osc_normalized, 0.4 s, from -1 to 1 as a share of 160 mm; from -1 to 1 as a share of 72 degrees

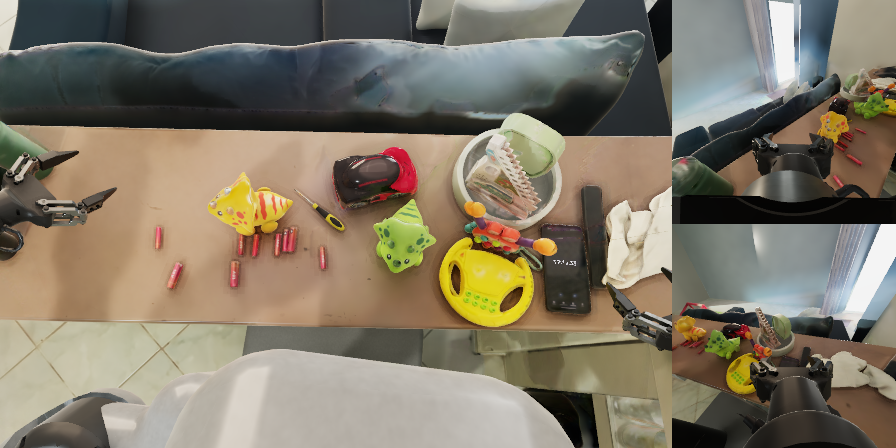R 292 -447 182, 75 31 -58, 38 -93 -1, 89. L 352 393 195, 70 -46 -55, -57 -82 -5, 89. Camera 115 -18 892, 28 3 -96, 13 -99 0

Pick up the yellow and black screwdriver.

[0.000, 0.000, 0.000, 0.000, 0.000, 0.000, -1.00, 0.297, -0.600, 0.044, 0.032, -0.015, -0.255, -1.00]
